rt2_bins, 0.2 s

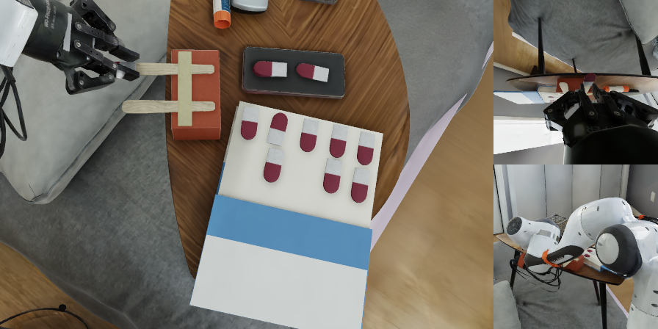R 586 -299 48, 10 -62 -78, 99 15 1, 25. Camera 299 -480 629, 27 0 -96, 10 -99 3

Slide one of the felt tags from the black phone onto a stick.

0 128 123 128 128 128 128 255
